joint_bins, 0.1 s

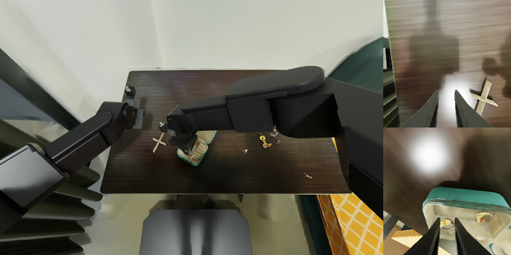R joints -58 -2 113 -57 -87 -6 70, 464 37 35, -27 -14 -95, 84 -52 -16, 19. L joints 25 -34 -50 89 46 34 -59, 558 230 88, 37 -3 -93, -8 -100 0, 21. Torso joints 21. Base. Camera 221 24 637, 50 0 -87, 0 -100 0

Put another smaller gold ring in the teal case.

128 128 128 129 128 129 127 37 128 128 128 128 128 128 128 56 128 128 128 128
